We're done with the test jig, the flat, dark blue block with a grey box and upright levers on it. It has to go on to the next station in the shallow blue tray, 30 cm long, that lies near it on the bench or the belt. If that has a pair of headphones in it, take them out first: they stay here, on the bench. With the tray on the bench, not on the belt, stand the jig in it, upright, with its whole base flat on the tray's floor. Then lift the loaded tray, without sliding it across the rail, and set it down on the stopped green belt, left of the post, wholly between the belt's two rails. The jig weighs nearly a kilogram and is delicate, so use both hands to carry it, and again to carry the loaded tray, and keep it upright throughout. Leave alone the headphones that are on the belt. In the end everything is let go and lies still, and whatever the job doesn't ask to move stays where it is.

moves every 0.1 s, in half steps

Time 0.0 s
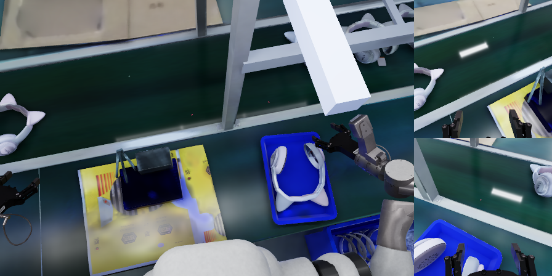C571 R593728333454557569583499556070e608704209 L382697291519557580597500477071e402699175

R498502491500494498472
R495504483501490496472
R491512464500480490481
R486516450499472485500
R481522433498462481500
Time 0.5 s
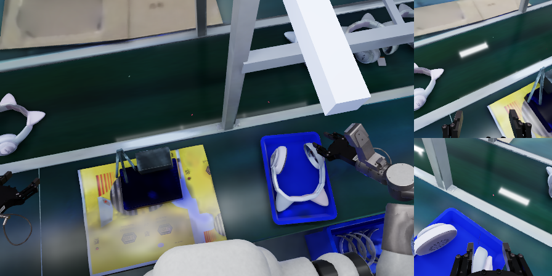C571 R590730326447560560571493570043e611699206 L382697291519557580597500477071e402699175

R479524420500454480500
R478526414498452477500e539430469
R479526412498452477500e544420472
R475530409497450475500
R475530409496450477500
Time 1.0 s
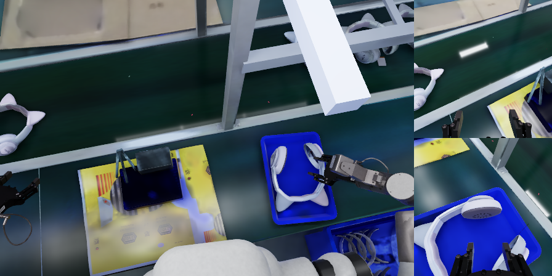C571 R584736305439571536533482593043e618685200 L382697291519557580597500477071e402699175

R475524413498450477500e527434487
R477524414500452478500e529426489
R479524420498458479500
R481520433497464483500
R486512456500474490500e516456503
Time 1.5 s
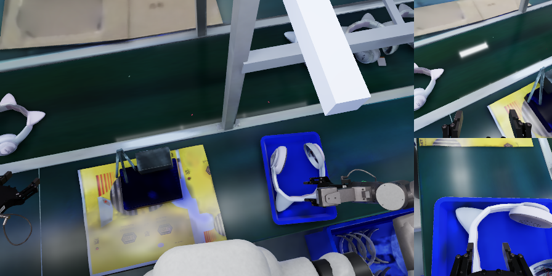C571 R579741287442580515496479598043e622674198 L382697291519557580597500477071e402699175

R491508472499484494500e515458505
R498506481497492495500
R498502491
hold
hold
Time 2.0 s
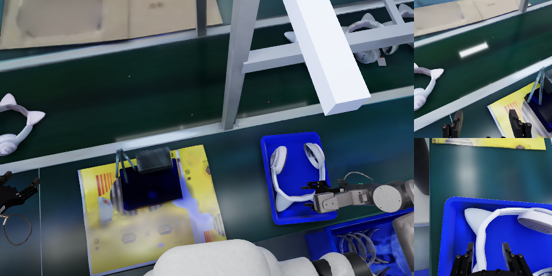C571 R578742284444582511489479597043e624669199 L382697291519557580597500477071e402699175

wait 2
R500508500
R500514500
R500530500
R502542502
R500548502
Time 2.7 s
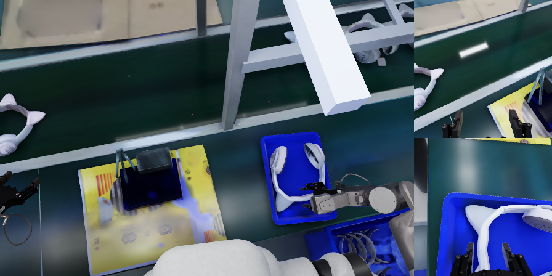C571 R578749284444582511488479597043e624670200 L382697291519557580597500477071e402699175

R500546502
R498542500
R500540500
R500530500
R500520502
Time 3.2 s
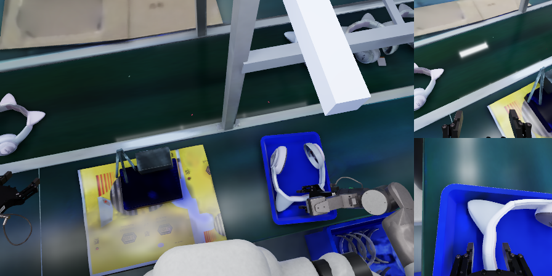C571 R578758284444582511489480597043e625671203 L382697291519557580597500477071e402699175

R500508502
R500504502
hold
hold
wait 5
R500500500500500500460
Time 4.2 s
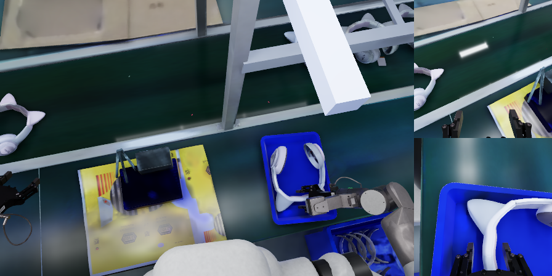C571 R578759284444582511489479597037e626672204 L382697291519557580597500477071e402699175

R500500500500500500460
R500500500500500500470
R500500500500500500486
R500500500500500500486
R500500500500500500486
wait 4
R500490500
R500480500
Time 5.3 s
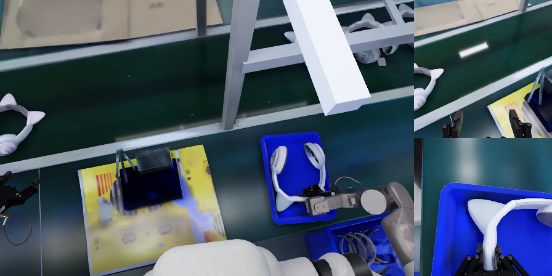C571 R578758284444582511488479597015e625672203 L382697291519557580597500477071e402699175

R500458502
R500444500
R507430504502504500490
R516424503500508500490
R540438514500518500490
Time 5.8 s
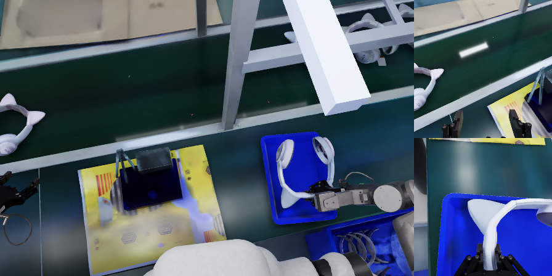C571 R579744285444582512491480598015e624669199 L382697291519557580597500477071e402699175

R560456524502528498490
R591480533500542498490
R609494538500548500490
R620504544500554500490
R621506547502556500490
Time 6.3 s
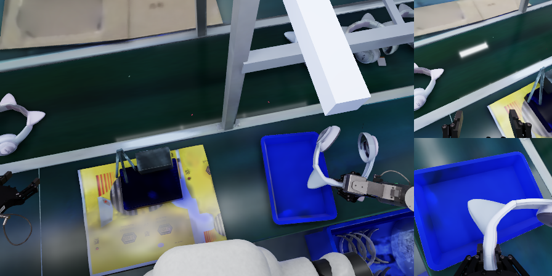C571 R604740294454582533529480593015e621671195 L382697291519557580597500477071e402699175

R619506546502554500490
R618508544500554500490e504508511
R600518540500546500490
R583528533500536500490
R553544521502524502490
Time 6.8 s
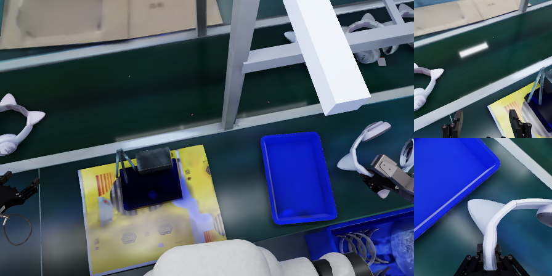C571 R629745304470582548563479575015e622674197 L382697291519557580597500477071e402699175

R534556515502516500490
R513562507500506500490
R502560502
R498546502
R498534502
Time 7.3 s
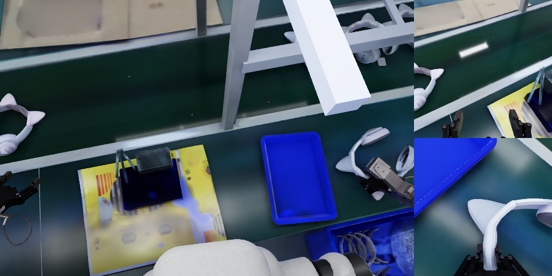C571 R632758305472582550567479572015e622677200 L382697291519557580597500477071e402699175

R499520504
R500510502
hold
hold
hold
hold
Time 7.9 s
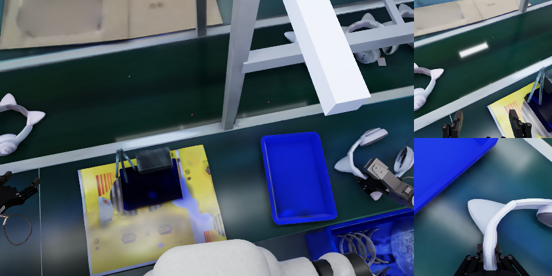C571 R632760305472582550567479572015e622678201 L382697291519557580597500477071e402699175

R500500500500500500522
R500500500500500500522
R500500500500500500519
hold
hold
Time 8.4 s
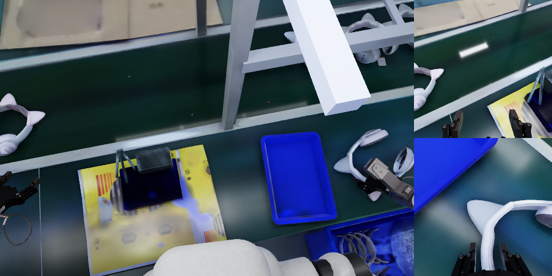C571 R632760305472582550567479572036e622678201 L382697291519557580597500477071e402699175

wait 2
R500498500
R500494500
R498474500
R498456500
R483442505502506500500
R467438512506510499500
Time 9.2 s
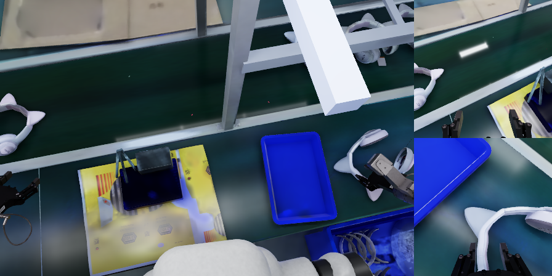C571 R630751307474582552568478570036e621677199 L382697291519557580597500477071e402699175

R429454527513516498500
R405472536516522499500
R375490544518524500500
R365498552520528500500
R353500550522528500500
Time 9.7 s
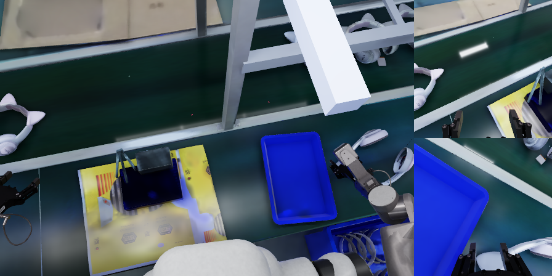C571 R607747318492573568581466547036e612686193 L382697291519557580597500477071e402699175

R350500547522526500500
R344498534520524504500
R342496523520522504500
R340496507518520504500
R338498496515518505500
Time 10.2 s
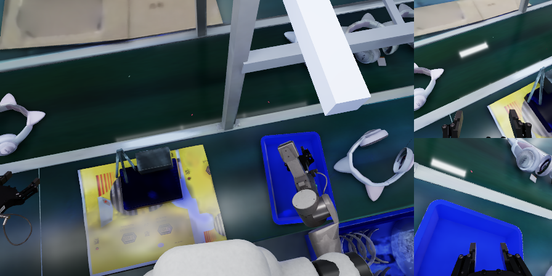C571 R576747323509561578587457523036e596705195 L382697291519557580597500477071e402699175

R353498493513516507500
R369500492511514506500
R407504494505510503500
R436506495503506505500
R472502498
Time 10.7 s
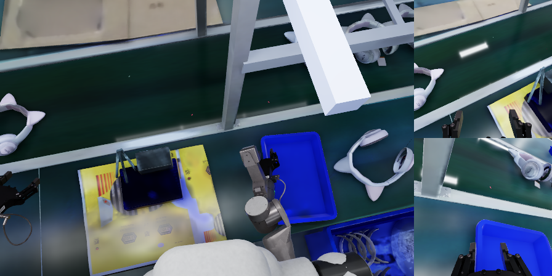C571 R550747322517554582590458509036e575715196 L382697291519557580597500477071e402699175

R488502498
hold
hold
R502504492
R505510487
R509526473
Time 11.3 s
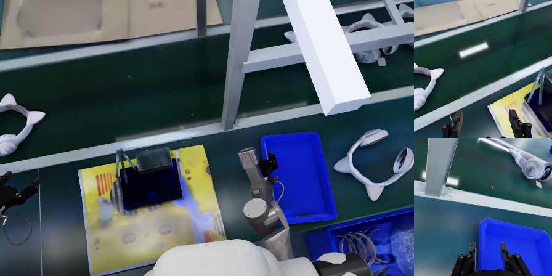C571 R549748320517554583591458509036e575714195 L382697291519557580597500477071e402699175

R515536464
R520542459e534474474
R522540460e537474479
R519536467
R516536469
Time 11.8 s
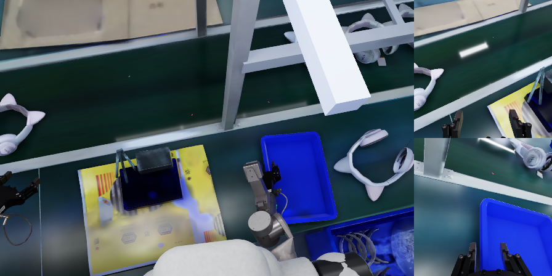C571 R553755313517554583591459509036e580708189 L382697291519557580597500477071e402699175

R515526478
R511518484
R506508491
R503506495
R503504496
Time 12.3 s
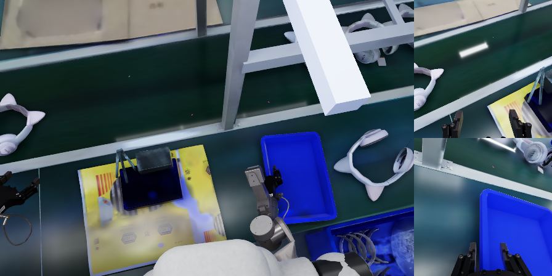C571 R555758310517554582590458509036e581707187 L382697291519557580597500477071e402699175

R502504498
R502502498
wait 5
R500500500500500500464
R500500500500500500464
R500500500500500500476
hold
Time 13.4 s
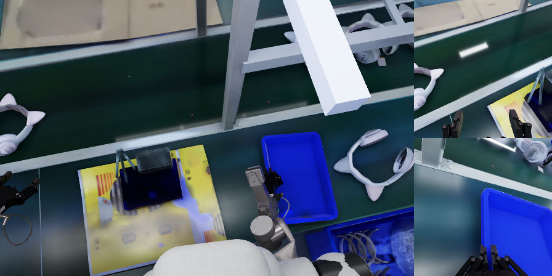C571 R555758310517554582590458509006e581706187 L382697291519557580597500477071e402699175

hold
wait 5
R500488500499500494496
R500476500500500490496
R497464504504500489496
R497462505504500489496
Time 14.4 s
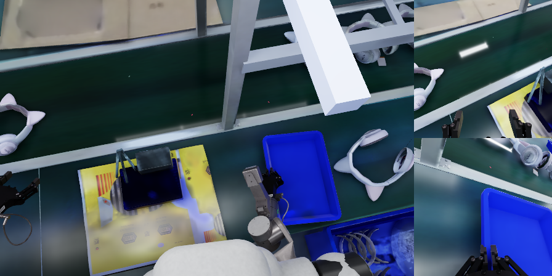C571 R555755309521554582587452509005e581707187 L382697291519557580597500477071e402699175

R497476505504500493496
R497486505
R499492504
R499494504
R499494504
R499494504
R499496504
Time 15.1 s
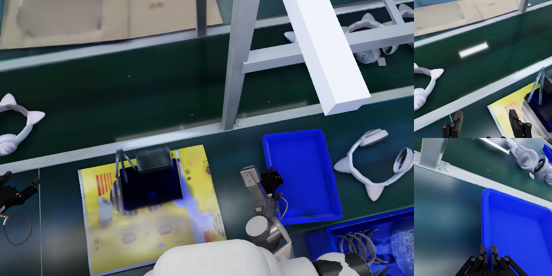C571 R555753310522552582586450509005e581707188 L382697291519557580597500477071e402699175

R499496504
hold
hold
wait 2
R493500493500492502496
R486500487500486502496
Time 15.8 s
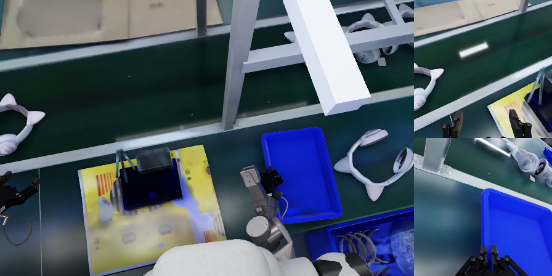C571 R554752310519552583586450511005e584705188 L382697291519557580597500477071e402699175

R475504471498474502496
R466506458498464500496
R460508445498452500496
R457508438496446501496
R462508437496444501496
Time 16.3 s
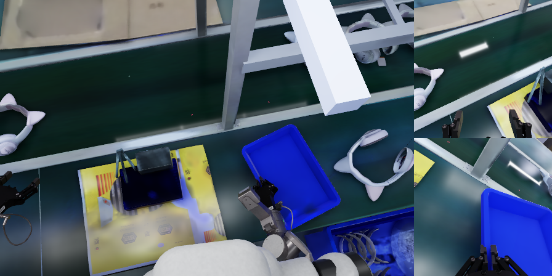C571 R544752300486552584577452542005e604692189 L382697291519557580597500477071e402699175

R463506440496444499496
R464508444496444499496
R463506452496444499496
R465506460496444499496
R468506465496444499496
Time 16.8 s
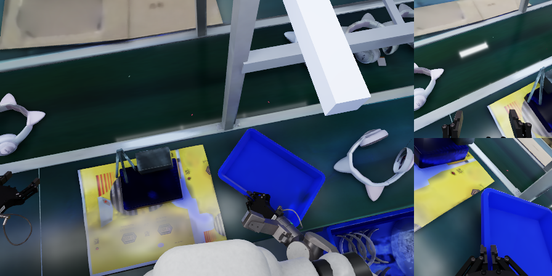C571 R533753288447553566548455575005e623677202 L382697291519557580597500477071e402699175

R468506475498444500496e539472569
R467506483498444500496e531486571
R463504503498446498496
R456502518500446498496
R455506530502454500496
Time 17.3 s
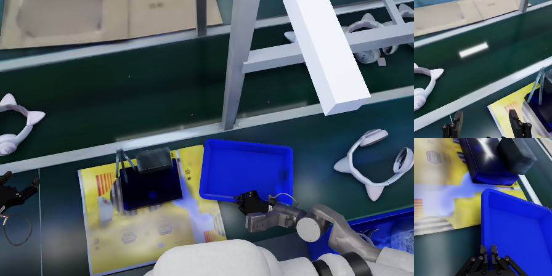C571 R522754284422555531506458590005e629677221 L382697291519557580597500477071e402699175

R460510537502462500496
R471514533502474500496
R480512529504486503496
R489512514
R495508507
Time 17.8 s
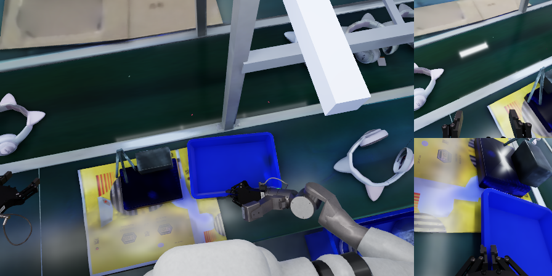C571 R517758289418554518491457590005e625687229 L382697291519557580597500477071e402699175

R500504502
hold
hold
hold
R500502500500500500540 L506506501500502498491
R500502500500500500540 L514512503501504496491
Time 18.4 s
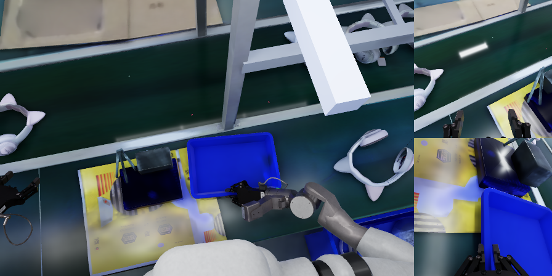C571 R517758289418554518491456590012e625687229 L382697291519557580597501476068e402699175

R499494496500500500540 L527526506504508493493
R498486491500500500538 L539536510504510491500e512496480
R491468486498500500525 L551548512505512487500e513496478
R483454484496500497513 L555560509502516488500
R460444496491496496500 L559562510503516484500
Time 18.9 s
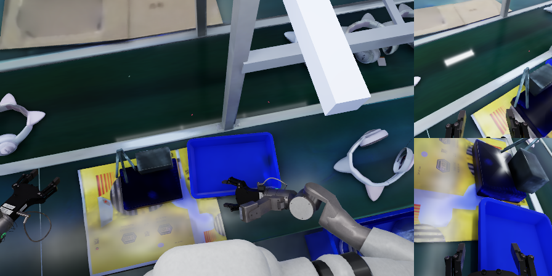C571 R515753288418555518492458590069e627685229 L392706294532552580594495466062e405700172

R441442511486496497500 L559560512503516484500
R415440546484496499500 L560558514505516485500
R398444563480494498500 L560556514505516485500
R388442581482496498500 L561556512505516485500e504506503
R385442583482496498500 L561556512505516485500e499504506
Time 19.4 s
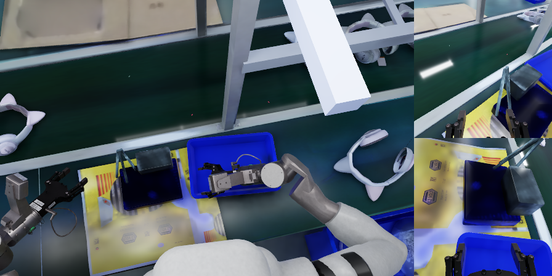C571 R493742298422562501485479597069e609704246 L409721297550542576586485451062e409703173

R386446579480494498500 L561560512503516484500
R386446579480494496500 L560558514503516484500
R398452571480494496500 L555550513505514487500
R412458562484496497500 L547544511504514489500
R440472543488498498500 L533532507502510490500e491502515
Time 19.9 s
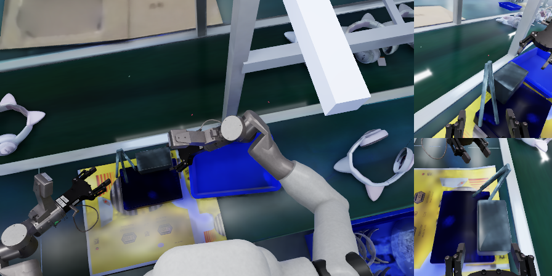C571 R470732314424564487481497598069e583709272 L422733300564532570577477440062e410706176

R458480528492498498500e465472552 L521522506501506494500e486496507
R481492514e489478533 L508512502
R496498509 L502504500
hold
hold
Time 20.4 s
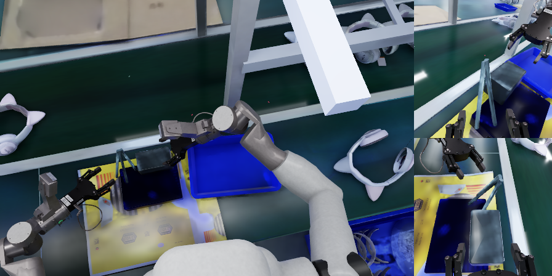C571 R466730316425564485480500598069e578706278 L424735301566531569575476439062e408706178

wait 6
R498510500 L507502507
R496518497 L512504513
R491536494 L524510521
R485550491e497504495 L533516531
R482556490e495506497 L538516536
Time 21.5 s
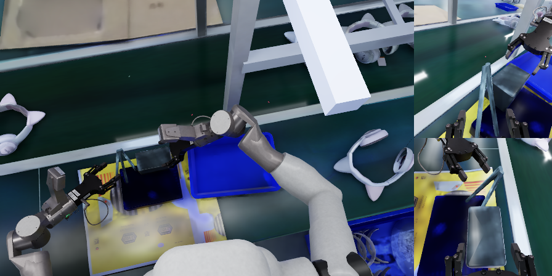C571 R464737316425564485481500598069e578707277 L428737306565531569576477439062e409708181

R485556491 L538514536
R489540494 L529510526
R489528492 L521508518
R493512495 L511504508
R495506495 L504502503
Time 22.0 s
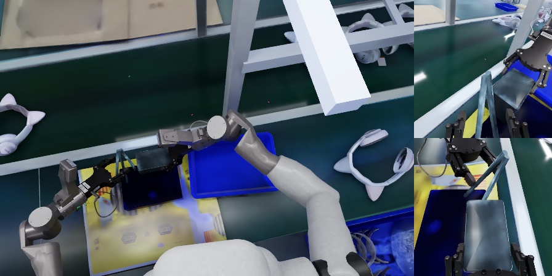C571 R463744316425564485481500598069e577708277 L433739311566531569575477439062e410711185

R497502495
R497502495
R497500495
R497500495
R496500497
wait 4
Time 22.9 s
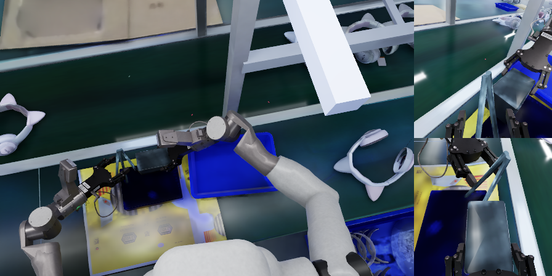C571 R462744315425564485480500598069e576708276 L433739311566531569575477439062e410711185

R500500500500500500460 L502500500500500500460
R500500500500500500460 L502500500500500500460
R500500500500500500460 L500500500500500500460
R500500500500500500460 L500500500500500500469
R500500500500500500460 L498500500500498500473
